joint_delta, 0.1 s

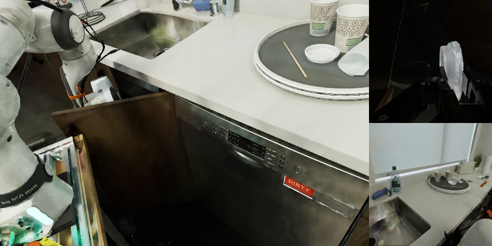R joints 59 77 2 -90 -29 153 -38, 242 446 362, 4 -26 -96, -82 -55 12, 22. Camera 274 -494 1207, 20 72 -67, 90 -41 -17

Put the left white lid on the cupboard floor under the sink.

R521580475614482465474478
